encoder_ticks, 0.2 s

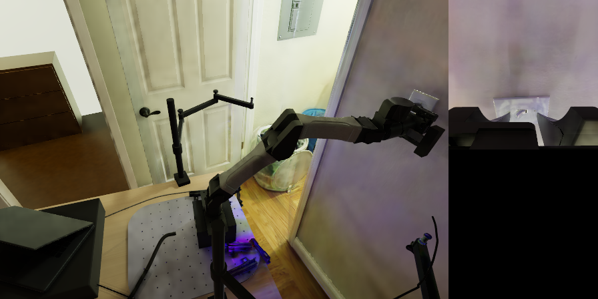R joints 172 134 127 5 -17 90, 682 0 353, 99 17 -4, -4 0 -100, 59. Camera -86 -562 771, 17 76 -62, 98 -22 0
4007,3570,3493,2101,1849,3070,59

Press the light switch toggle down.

4006,3564,3485,2112,1853,3065,60
